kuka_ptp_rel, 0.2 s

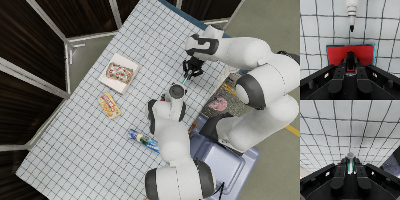R joints -16 13 -14 -142 39 125 -20, 371 -360 80, -4 57 -82, -100 -7 0, 15. L joints -31 31 -18 -123 19 151 -22, 362 -178 28, 0 1 -100, -100 -7 0, 15. Camera 334 45 1283, 11 -13 -99, -81 -59 -1

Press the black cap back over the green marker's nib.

R: GRIP(0.0)
L: PTP_REL {A1 0.16, A2 -0.69, A3 -0.26, A4 -0.21, A5 -0.21, A6 -0.38, A7 0.02}
L: GRIP(0.3)
